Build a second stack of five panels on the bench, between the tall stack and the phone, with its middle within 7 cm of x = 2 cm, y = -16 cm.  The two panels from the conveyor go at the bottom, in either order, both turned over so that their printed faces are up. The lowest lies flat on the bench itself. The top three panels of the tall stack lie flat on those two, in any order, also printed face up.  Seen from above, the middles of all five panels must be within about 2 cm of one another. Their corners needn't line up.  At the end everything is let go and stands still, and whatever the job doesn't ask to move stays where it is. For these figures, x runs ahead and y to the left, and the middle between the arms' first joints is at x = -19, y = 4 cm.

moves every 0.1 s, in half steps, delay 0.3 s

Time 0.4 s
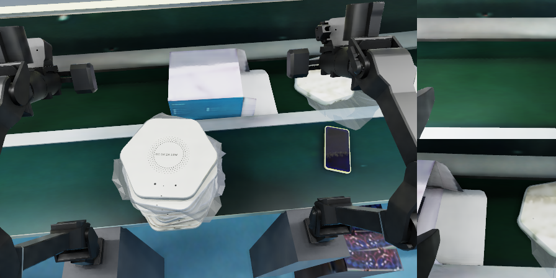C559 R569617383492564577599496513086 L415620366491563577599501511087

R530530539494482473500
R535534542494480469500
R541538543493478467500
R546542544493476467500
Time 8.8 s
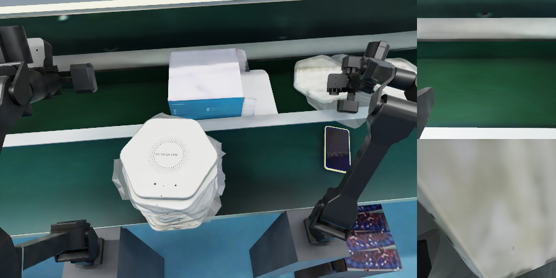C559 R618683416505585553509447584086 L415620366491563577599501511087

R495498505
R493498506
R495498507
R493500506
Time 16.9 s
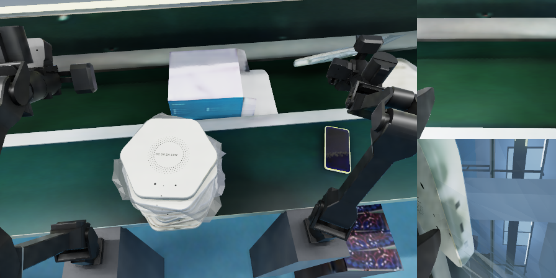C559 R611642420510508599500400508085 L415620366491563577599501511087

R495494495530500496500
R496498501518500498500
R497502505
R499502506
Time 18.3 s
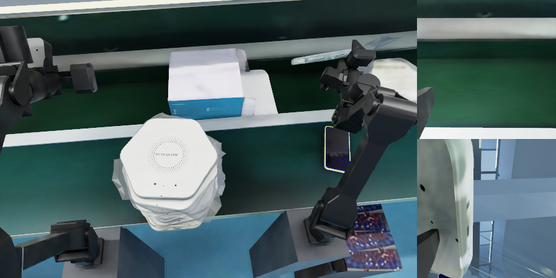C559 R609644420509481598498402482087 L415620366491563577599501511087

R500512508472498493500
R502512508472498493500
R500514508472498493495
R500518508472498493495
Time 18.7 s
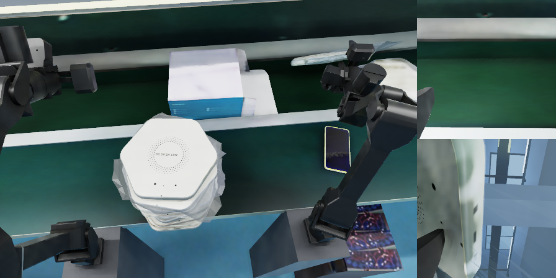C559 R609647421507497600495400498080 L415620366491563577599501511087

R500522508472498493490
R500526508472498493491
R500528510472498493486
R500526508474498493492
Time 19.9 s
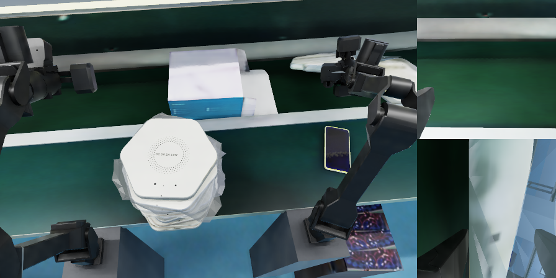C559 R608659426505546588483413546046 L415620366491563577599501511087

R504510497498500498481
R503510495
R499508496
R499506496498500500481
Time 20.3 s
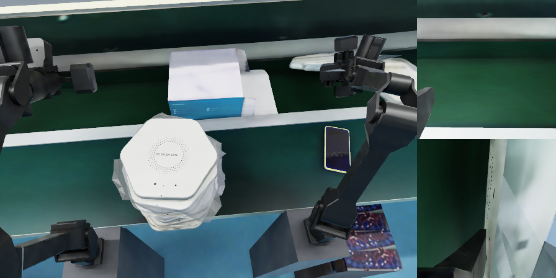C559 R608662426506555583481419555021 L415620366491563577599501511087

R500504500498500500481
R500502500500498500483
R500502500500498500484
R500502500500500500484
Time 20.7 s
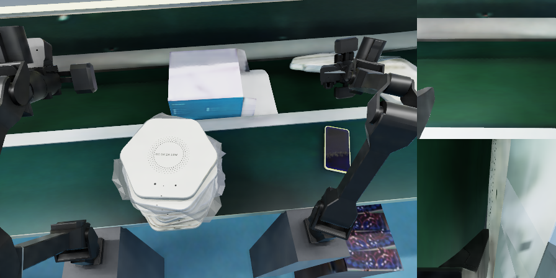C559 R608663425506555584481418555018 L415620366491563577599501511087

hold
hold
R500500498
R501498496
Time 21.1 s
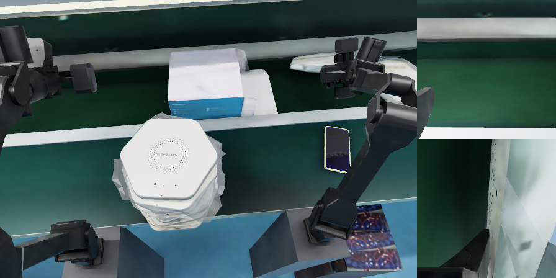C559 R608663425506555584481418555018 L415620366491563577599501511087

R500496492
R504490489
R505484487
R505478487
R504484491
R504490497
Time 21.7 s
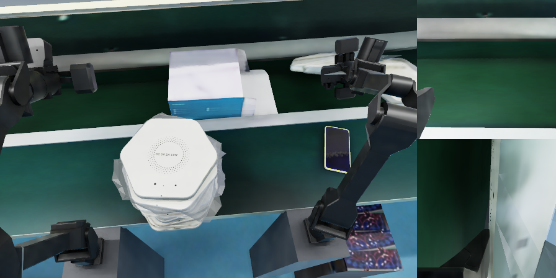C559 R608662424505555583481419555017 L415620366491563577599501511087

R500492500
R500492500
R500492500
R502492502
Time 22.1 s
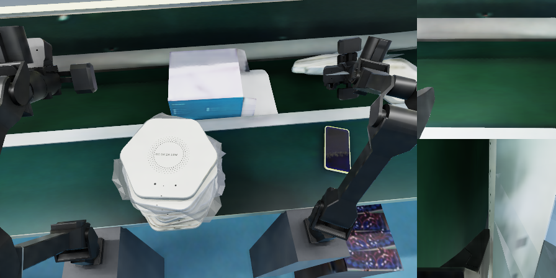C559 R609661422506556583481419556017 L415620366491563577599501511087

R500496502
R500496502
hold
hold
R500498498
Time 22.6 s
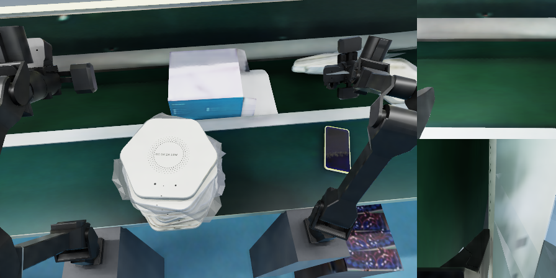C559 R609661422506555583481419555017 L415620366491563577599501511087

R501490496501504504490
R502480489502508510490
R501472484503512514490
R502464479504516518490
R501460473505520524490
R500454467506522527490
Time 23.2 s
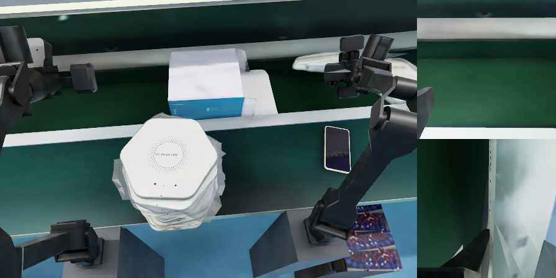C559 R609658421506555584486418555017 L415620366491563577599501511087

R499448464508524529490
R498444458509526533490
R496444452509528537490
R497444445510530539490
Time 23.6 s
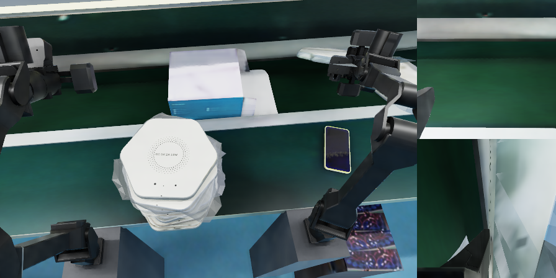C559 R609648416510553584507415552017 L415620366491563577599501511087

R496444442510532539490
R494446438512532540490
R491448436515532542490
R491450435515532544490
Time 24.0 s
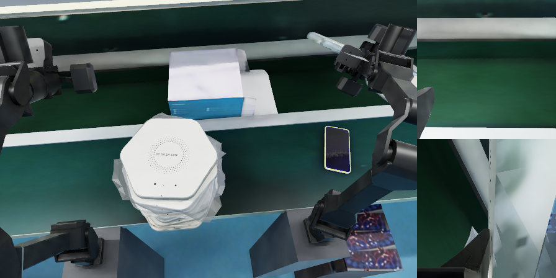C559 R610636407515550585537417542017 L415620366491563577599501511087

R492456430515532544490
R490460431517532543490
R490466431517530543490
R490468431517530543490
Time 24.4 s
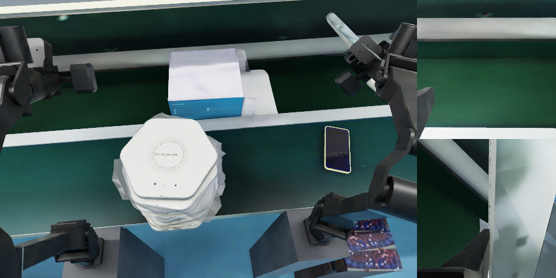C559 R609625394520547586567429522017 L415620366491563577599501511087

R490472431517528542490
R489478435516526540490
R488484439518526537490
R488488443517524535490
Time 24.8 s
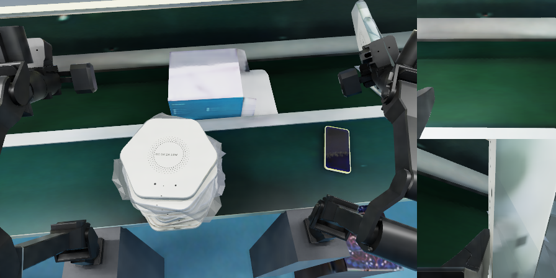C559 R608618381526544586586448501017 L415620366491563577599501511087

R491490447515522534490
R492494453512518530490
R492496459513516526490
R493496467513514522490
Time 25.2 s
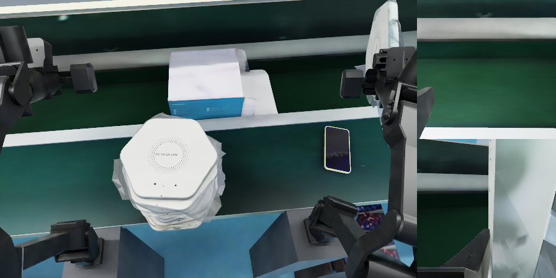C559 R606614367532540586594476477017 L415620366491563577599501511087

R497498474509512516490
R498500480505508513490
R500500488504504507490
R501502496
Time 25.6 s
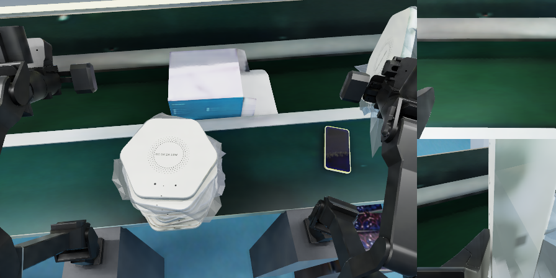C559 R605613359534539586594495465017 L415620366491563577599501511087

hold
hold
hold
hold
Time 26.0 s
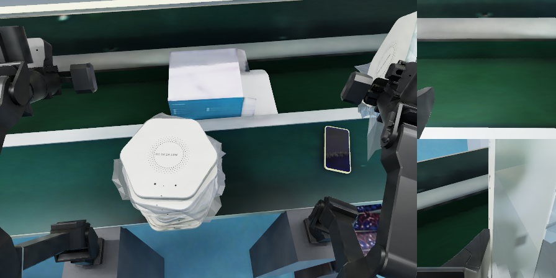C559 R605613356535538586593499462017 L415620366491563577599501511087

R498502500
R494506501501500506490
R486508501502500512490
R480512502503500516490
R470516502502498520490
R465522501503498526490
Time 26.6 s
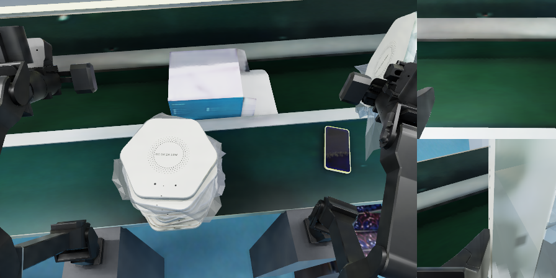C559 R604614357534539586593502463017 L415620366491563577599501511087

R459522500504498532490
R455526501503498534490
R451528498501500536490
R448532496500500539490
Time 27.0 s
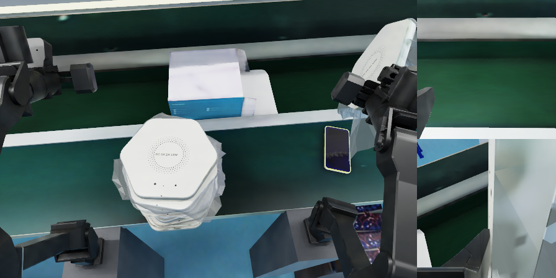C559 R598618357527542587592517464017 L415620366491563577599501511087

R445532493500500541490
R445534491499500543490
R443536489497500544490
R444536485495502544490
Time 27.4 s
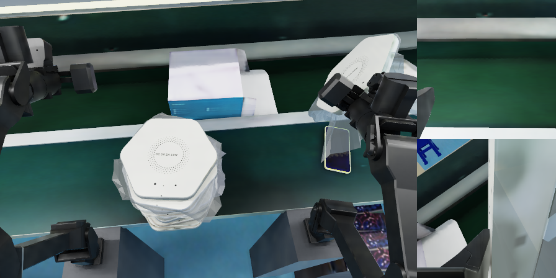C559 R588624356515546587584540464017 L415620366491563577599501511087

R445538482491502545490
R447536478491504545490
R448536476488504543490
R450536475488504541490
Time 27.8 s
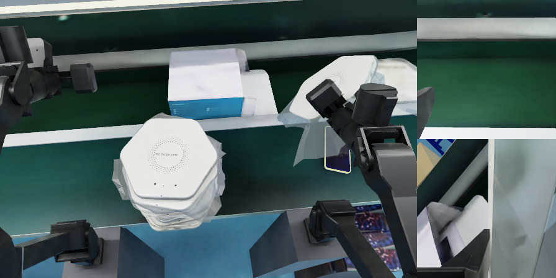C559 R578631354503551586571560462017 L415620366491563577599501511087

R454536475486504540490
R456536474485504538490
R460532473484506534490
R464532473486506531490
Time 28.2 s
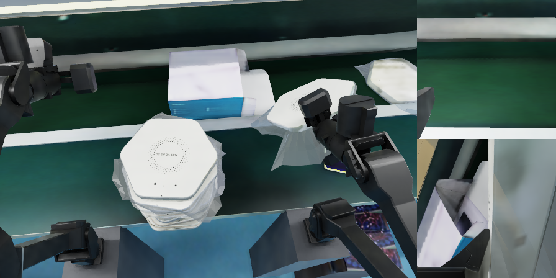C559 R567639350490556582549575455017 L415620366491563577599501511087

R470530473486506529490
R472526475487506525490
R475524477486506521490
R480522480487504519490
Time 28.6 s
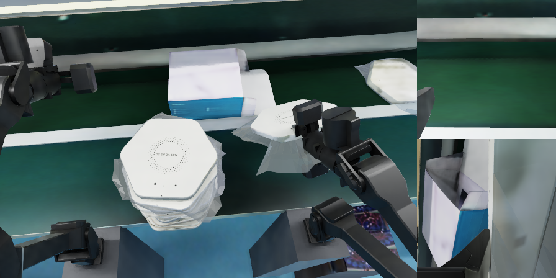C559 R559647344479561577529579445017 L415620366491563577599501511087

R487518484489504516490
R489514486492504512490
R490510490494504509490
R495508495497502505490
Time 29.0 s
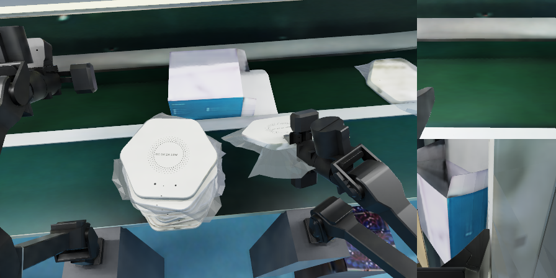C559 R553652339472564571513576436017 L415620366491563577599501511087

hold
hold
hold
hold
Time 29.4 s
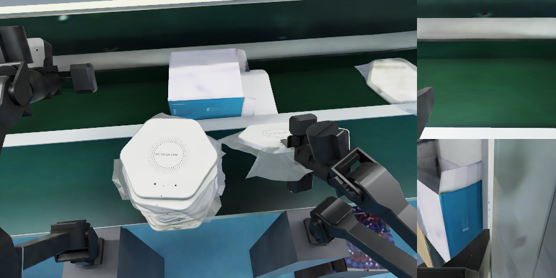C559 R552654337470565569507574433017 L415620366491563577599501511087

hold
R502508500
R502518500
R500524500
R498524500
R500520500
R500514500
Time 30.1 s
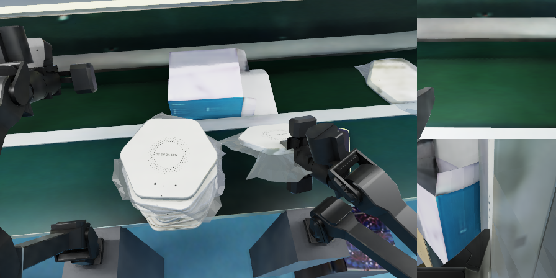C559 R552656337470565569507574433017 L415620366491563577599501511087

R500510500
R500510500
R500506500
hold
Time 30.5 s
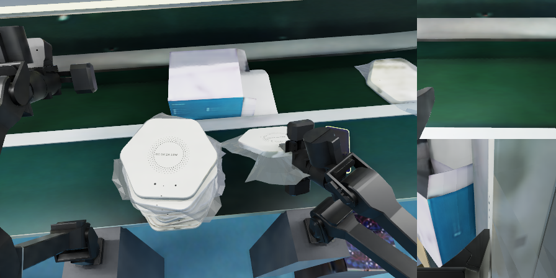C559 R552660337470565569508574433017 L415620366491563577599501511087

R500500500500500500523
R500498500500500502523
R500500500500500500521
R500500500
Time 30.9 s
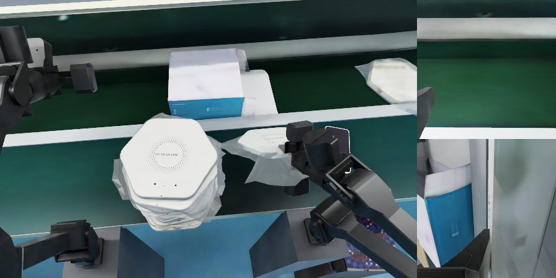C559 R552661337469565569508574434017 L415620366491563577599501511087

hold
hold
hold
hold
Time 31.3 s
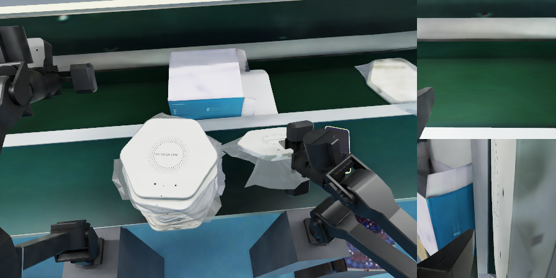C559 R552661337469565570507575434038 L415620366491563577599501511087

R496504501501498496536
R495506503500496492536
R495510503502494489526
R495508503502494489500
R495512503502492487504
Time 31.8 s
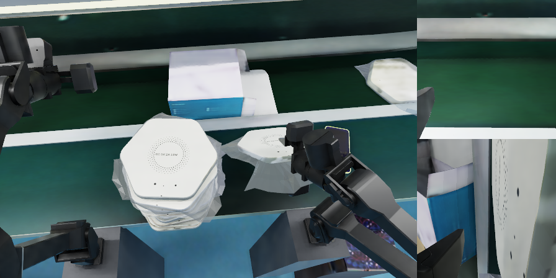C559 R551660337469564570509575435063 L415620366491563577599501511087

R496512503502494487500
R495510503502494487507
R495510503500494488505
R497516496498496492500
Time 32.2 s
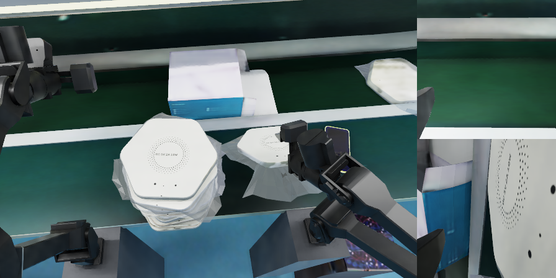C559 R550662338471565570517576437081 L415620366491563577599501511087

R500524490
R502528487
R502528487
R502526487
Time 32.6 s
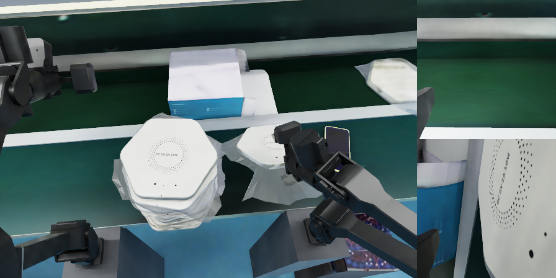C559 R550664338473568569525574437087 L415620366491563577599501511087

R502526487498500500500
R502526489
R502526489498500498500
R500526492497500496500
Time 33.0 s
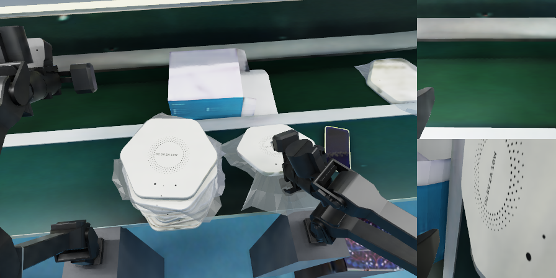C559 R550670335474569568526573436087 L415620366491563577599501511087

R500526492
R503526493496500499500
R503526493
R500524492496500499500
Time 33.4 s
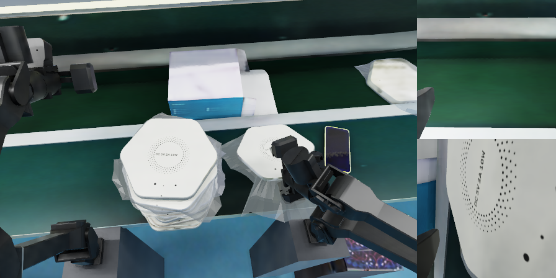C559 R550675333474570567526572435087 L415620366491563577599501511087

R500520492495500497500
R503514493493500497500
R503512493493500497500
R504510491493500497500
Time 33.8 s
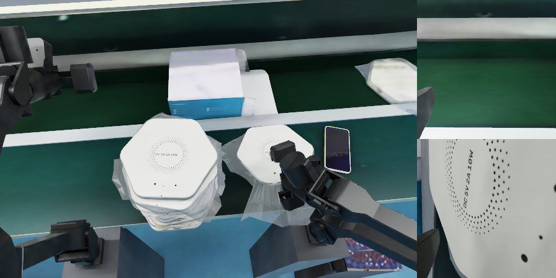C559 R551679332474571565526570434087 L415620366491563577599501511087

R504508489493500497500
R505506487491500496500
R505504485491500496500
R507504486491502496500
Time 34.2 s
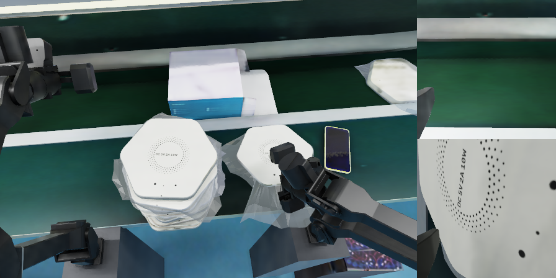C559 R551681330475574563527567431087 L415620366491563577599501511087

R506504489489504496500
R506504491489504496500
R505504493489506496500
R504498497489510496500
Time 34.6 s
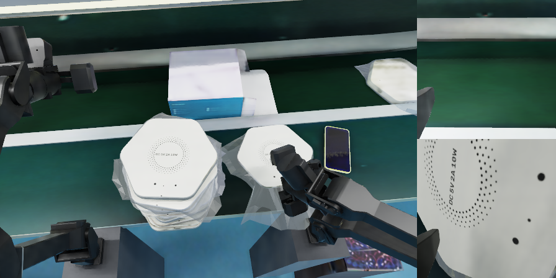C559 R552681327478578558528562427087 L415620366491563577599501511087

R502490500487512496500
R505484503487512496500
R503482504489512496500
R501478504493506497500
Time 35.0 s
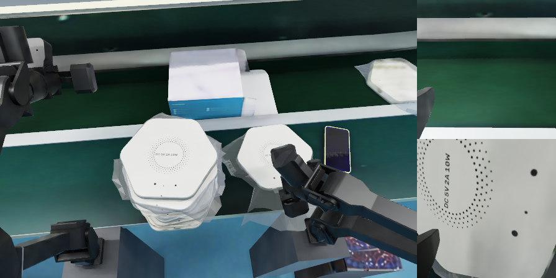C559 R553681326483583553525555421087 L415620366491563577599501511087

R499476506
R499474506
R497474507498500498500
R499486504
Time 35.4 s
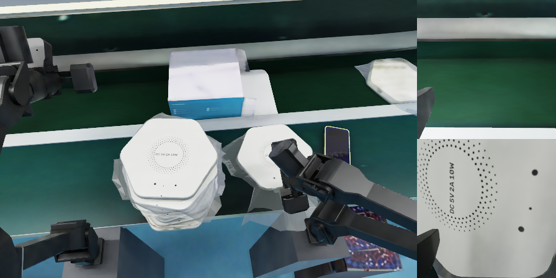C559 R553678327489587548521549415087 L415620366491563577599501511087

hold
hold
hold
R500498502
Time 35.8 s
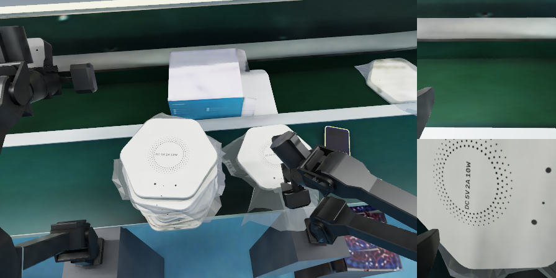C559 R553673328489588547522548415087 L415620366491563577599501511087

R498490511498502500500
R495478527498506502500
R495468544500510502500
R498460560500512502500
R501454577500514502500
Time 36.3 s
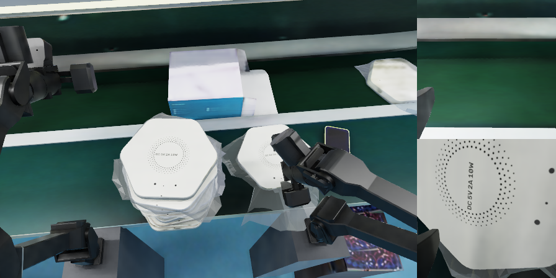C559 R553671330489588546521547414087 L415620366491563577599501511087

R509452596501516504500
R521450612501518504500
R540452629503520504500
R560458643505522503500
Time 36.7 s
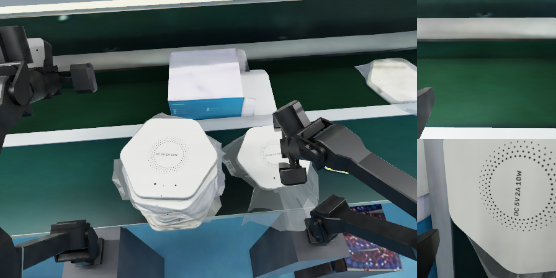C559 R552665340492588547513547413087 L415620366491563577599501511087

R586466654507522503500
R615474654506522501500
R647484650508522500500
R673496638508522500500
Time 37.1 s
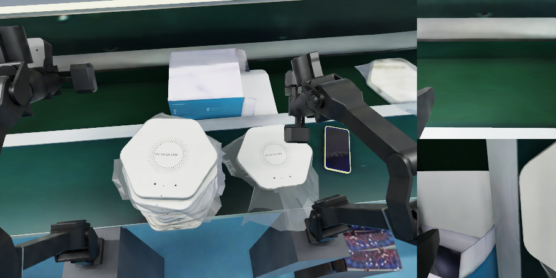C559 R561655369497587550498549413087 L415620366491563577599501511087

R698508619510522498500
R715518593509522496500
R726528567509522494500
R729532541509522494500
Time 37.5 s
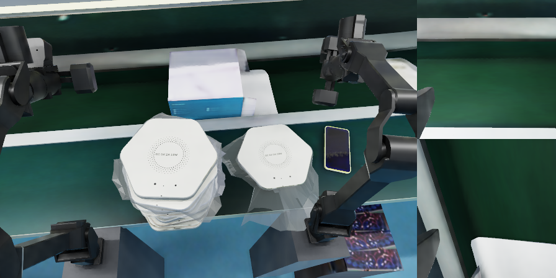C559 R592654398505584554483554417087 L415620366491563577599501511087

R723538514509520492500
R710540490509518492500
R689540474507514493500
R658536466505512493500
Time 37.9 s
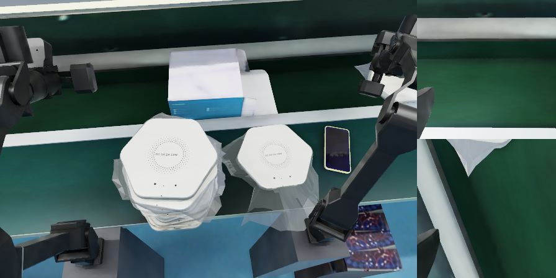C559 R631659409515581557474559424087 L415620366491563577599501511087

R625530464505510493500
R592524469503508495500
R551514481
R519506494
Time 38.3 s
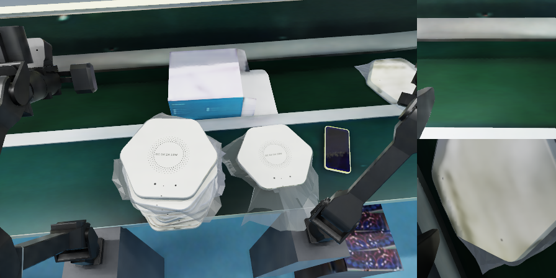C559 R671669404526577559468564430087 L415620366491563577599501511087

hold
hold
hold
hold
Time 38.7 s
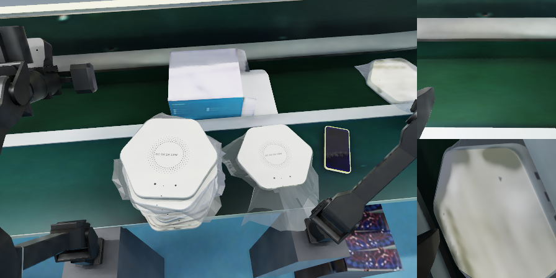C559 R681671401528576559467565432087 L415620366491563577599501511087

R506508501
R508514500
R506514501
R508512500
R509512502
R511514502
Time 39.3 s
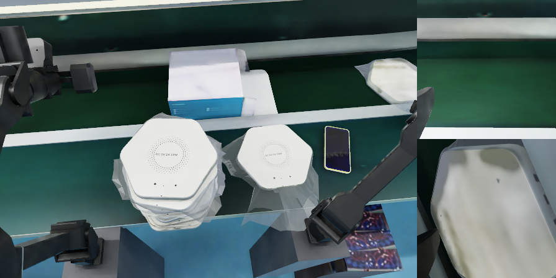C559 R682673401528576559467565432087 L415620366491563577599501511087

R506510501
R506506501
R506508501
R506508501
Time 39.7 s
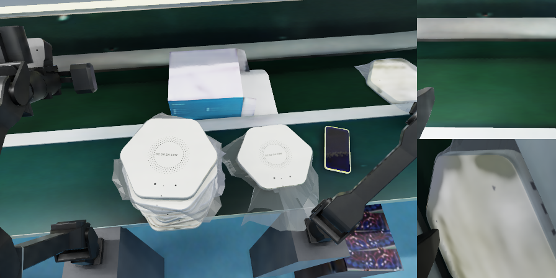C559 R683676401528576559467565432087 L415620366491563577599501511087

R504510501
R504508501
R504508499
R500508500
